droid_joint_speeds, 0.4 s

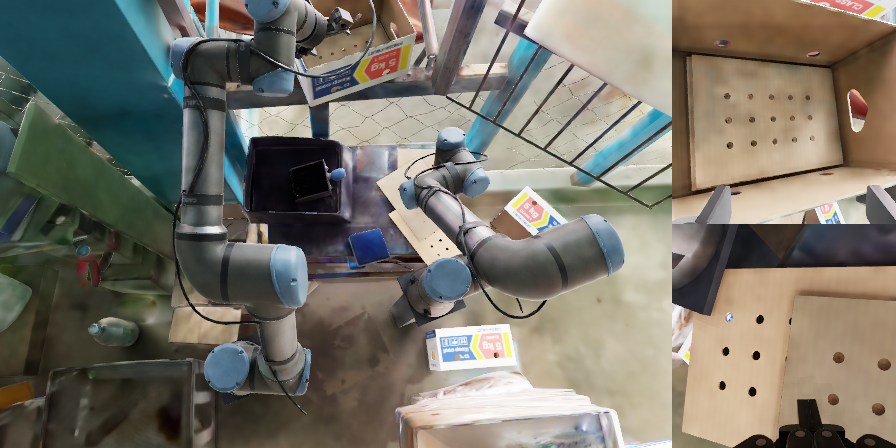R joints -91 -80 -141 -70 94 -110, 216 -422 658, -36 9 -93, 89 33 -31, 0. L joints -114 -114 -43 -87 71 -29, 580 -203 1138, 26 -49 -84, -7 -87 49, 87. Camera -101 50 2031, 28 -11 -95, -36 -93 0

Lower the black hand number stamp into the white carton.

[-0.55, -0.11, -0.06, -0.14, -0.51, 0.14, 1.00, 0.00, 0.00, 0.00, 0.00, 0.00, 0.00, 0.00]
